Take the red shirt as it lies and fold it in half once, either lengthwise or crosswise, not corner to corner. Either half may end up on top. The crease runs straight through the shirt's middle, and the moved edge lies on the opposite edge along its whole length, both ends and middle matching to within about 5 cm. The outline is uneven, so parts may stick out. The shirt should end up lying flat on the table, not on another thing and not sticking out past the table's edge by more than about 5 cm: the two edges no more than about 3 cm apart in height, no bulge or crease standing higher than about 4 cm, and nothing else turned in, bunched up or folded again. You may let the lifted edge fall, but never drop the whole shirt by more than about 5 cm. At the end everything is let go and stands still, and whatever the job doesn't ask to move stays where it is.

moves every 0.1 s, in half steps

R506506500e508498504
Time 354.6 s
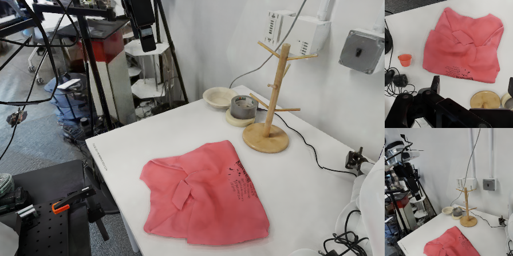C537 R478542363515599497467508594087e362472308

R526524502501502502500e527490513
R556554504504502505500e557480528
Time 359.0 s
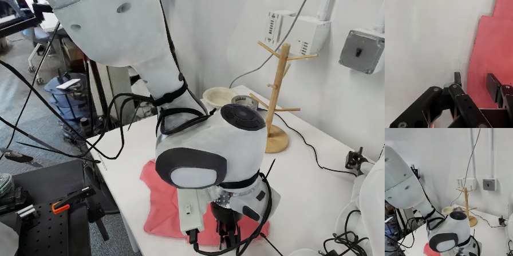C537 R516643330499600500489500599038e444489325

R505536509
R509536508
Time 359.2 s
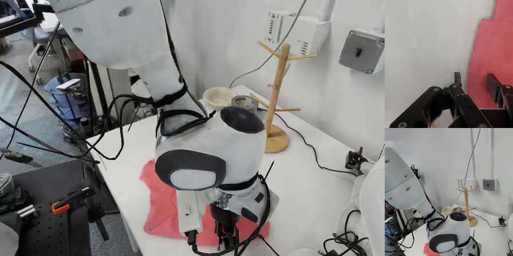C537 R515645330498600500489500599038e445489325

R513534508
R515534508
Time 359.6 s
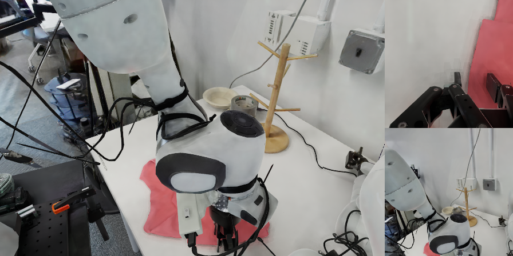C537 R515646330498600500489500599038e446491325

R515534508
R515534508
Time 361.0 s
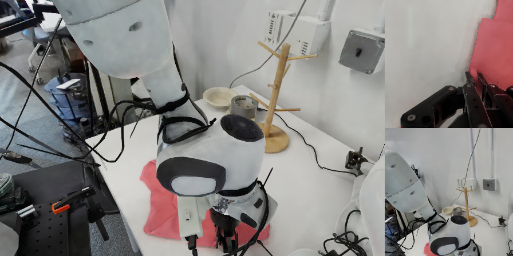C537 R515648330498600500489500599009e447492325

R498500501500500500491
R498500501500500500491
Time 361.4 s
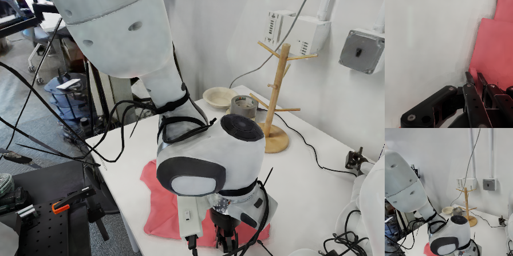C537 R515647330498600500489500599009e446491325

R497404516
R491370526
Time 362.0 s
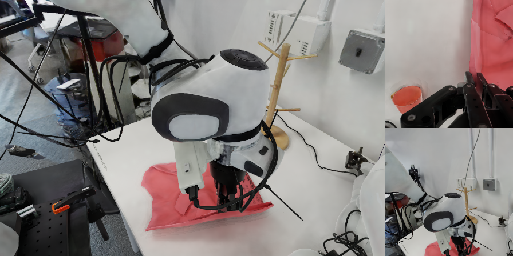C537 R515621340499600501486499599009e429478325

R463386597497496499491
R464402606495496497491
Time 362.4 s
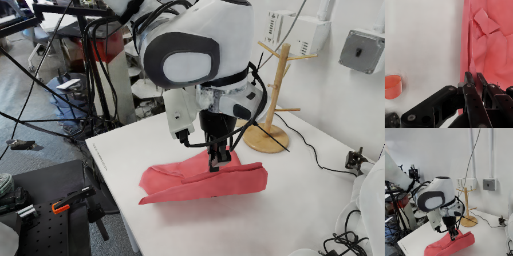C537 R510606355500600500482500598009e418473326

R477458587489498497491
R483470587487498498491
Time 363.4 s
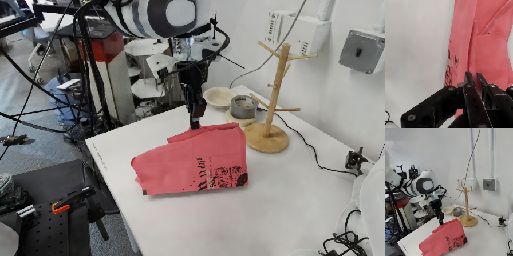C537 R500602386505598481474520595009e417475336

R504554599481498493491
R504562599481498493491
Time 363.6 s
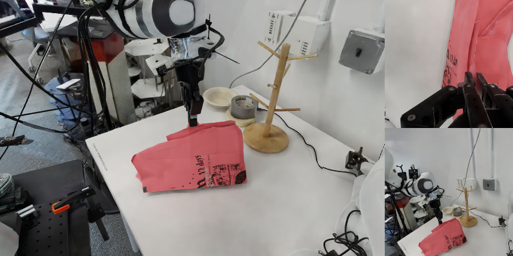C537 R499605392506597476473525593009e420477340

R504566595481498493491
R503574591481498493491
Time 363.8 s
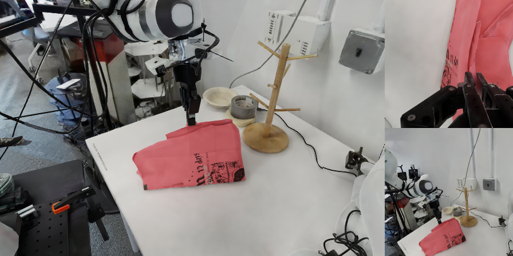C537 R498609398508596472472529592009e423480344

R504582587483498493491
R505588582484498495491
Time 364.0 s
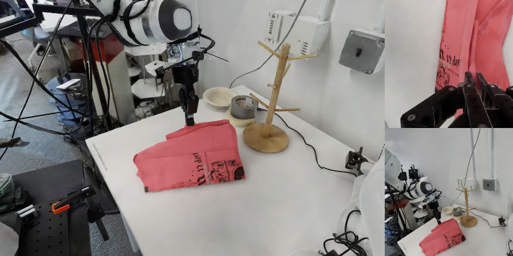C537 R497613403509594468472533590009e426484349

R505596576486498494491
R507600571486500494491
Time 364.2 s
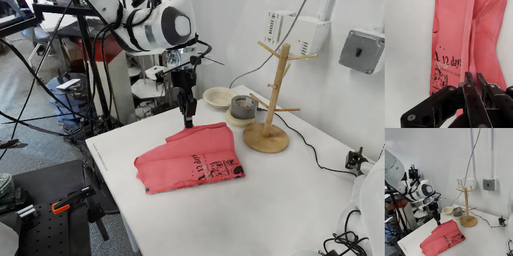C537 R496619407510593465471536589009e429488353

R508600565487500493491
R512580551490500495491
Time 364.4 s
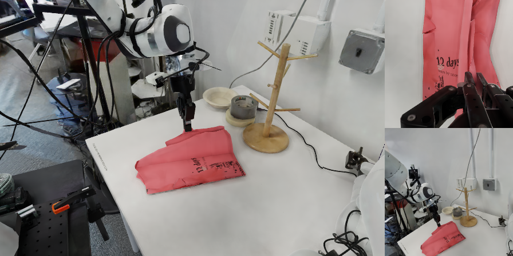C537 R495625410510592463471538588009e432492357

R513572540492500494491
R514562531494500494491
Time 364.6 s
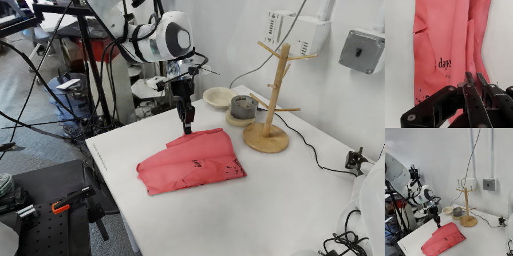C537 R495629413511592462470539587009e433496360

R514558525496500493491
R511556522496500495491
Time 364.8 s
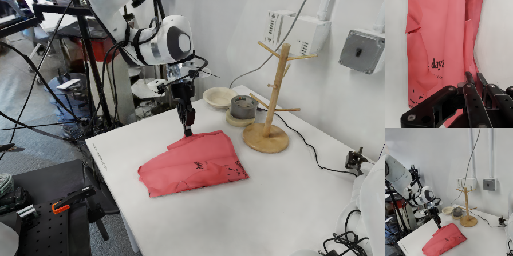C537 R495632413511592461470540587009e434498362

R509552522496500495491
R509548522498500494491
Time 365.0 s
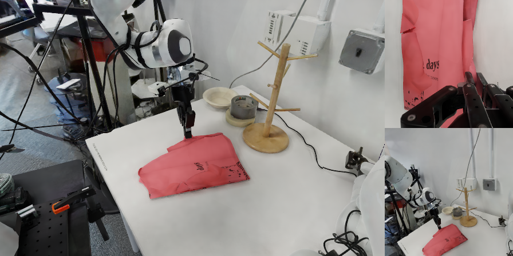C537 R495635414511591461470541586009e435499363

R509544522498500494491
R509542522498500494491
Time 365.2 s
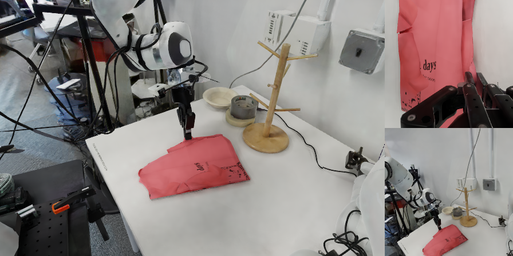C537 R495636414510591460470541586009e435500363

R509540522498500494491
R509540522498500492491
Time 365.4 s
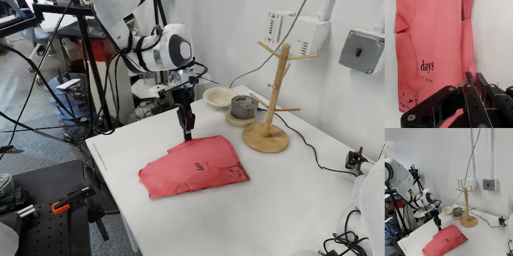C537 R495638414510591460470541586009e436502364

R510534520500500492491
R510530520500500494491
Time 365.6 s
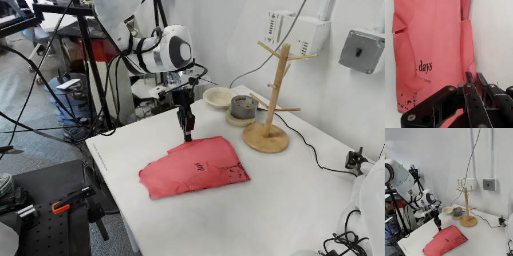C537 R495639414511591460470542586009e436502365

R510524518500500494491
R510522518500500494491
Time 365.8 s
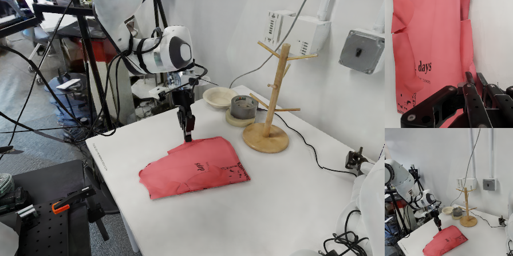C537 R495639415511591459470542586009e436503365

R510522518500500494491
R508522518500500494491
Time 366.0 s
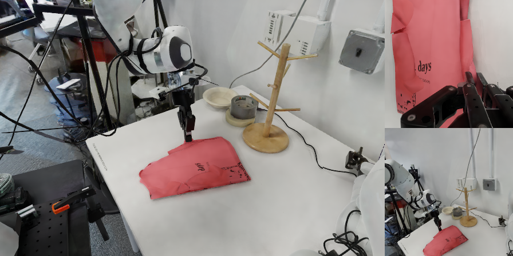C537 R496639415511591459471542586009e436503365

R507520517
R504516513
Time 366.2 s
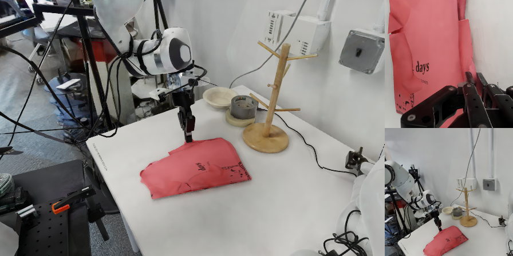C537 R496641416512590459471543586009e436504367

R505510509
R504502505
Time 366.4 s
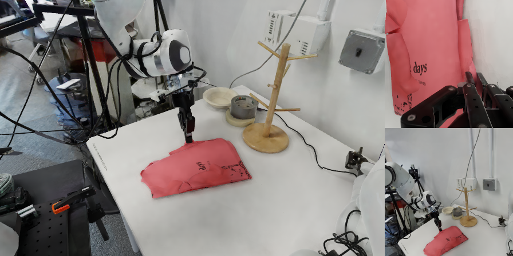C537 R496642417513590459472543586009e436505368

R503498501
R502496499
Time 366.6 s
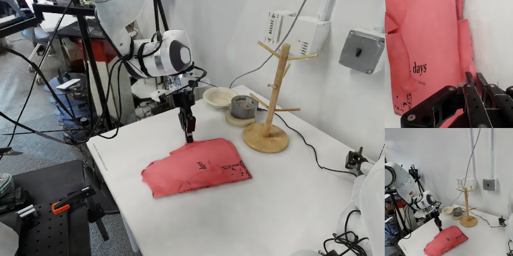C537 R497642417513590459472543586009e436506368

R499496498
R497496497
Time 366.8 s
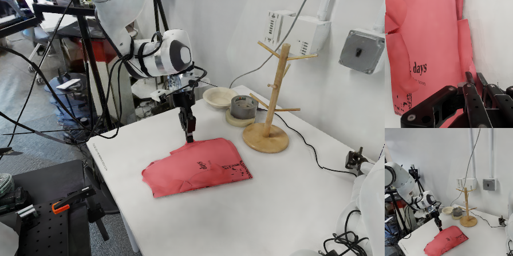C537 R497642417513590459472543586009e436506368

R497496497
R497496497
R497496497
R497498497
R497498497
R497498497
R497498497
R497498497
R497498497
R497498497
R497498497
R497498497501500502526
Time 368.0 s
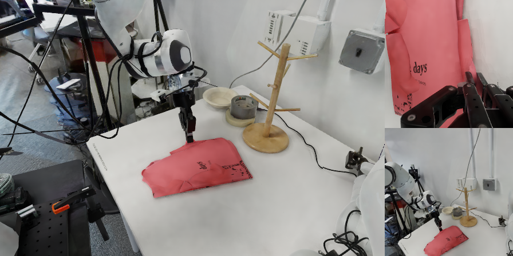C537 R497642417513590459472543586009e436505368

R497498497500500500526
R497498499500500500525
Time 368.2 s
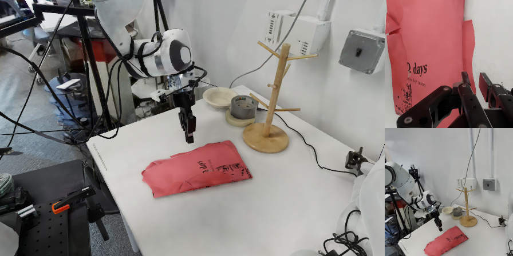C537 R497642417513590459472543586024e436505367

R498500501500500500515
R499500503500500500506
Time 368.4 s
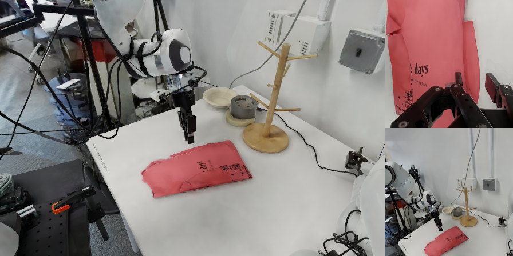C537 R496642416513590459472543586035e436505367

hold
hold
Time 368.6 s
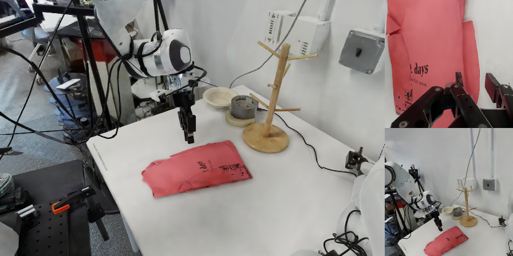C537 R496642417513590459472543586035e436505367

hold
hold
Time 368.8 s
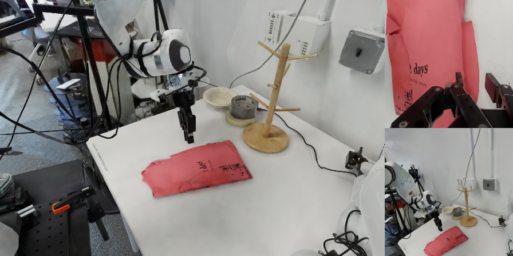C537 R496642417513590459472543586035e436505367

hold
hold
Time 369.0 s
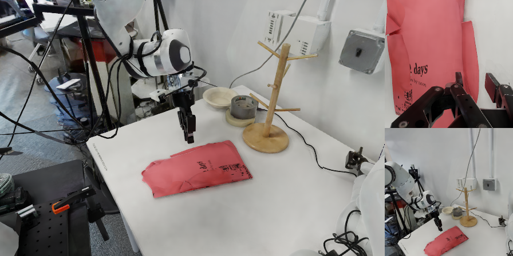C537 R496642417513590459472543586035e436505367

hold
R482454497507500502540
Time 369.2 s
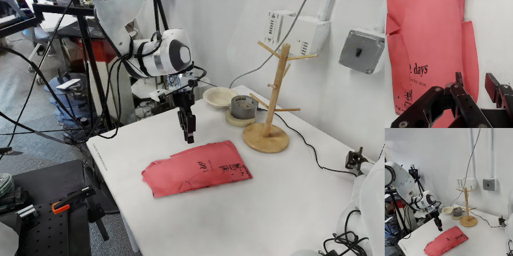C537 R496641417513591460472543586036e436504367

R467408494512500505540
R448366489519500507540
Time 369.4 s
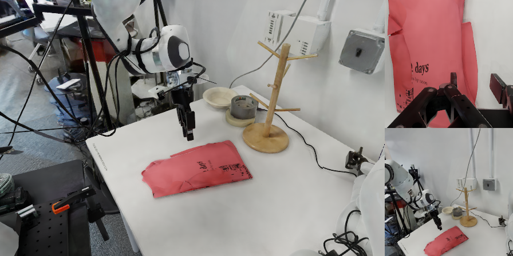C537 R495637418513592462472540587052e434501365

R438338482521500508539
R430328476522498510530
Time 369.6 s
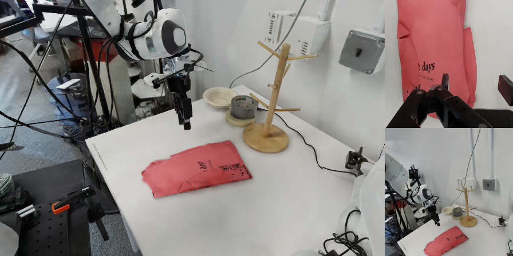C537 R492625418512594467472535589071e430493359

R426332471522498510520
R423338468522498510511
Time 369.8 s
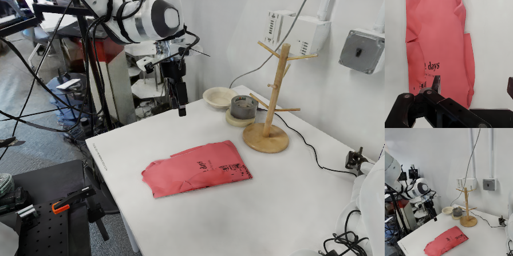C537 R488612418510596473471529591086e424484352

R425342467520498511500
R442390470513498508500
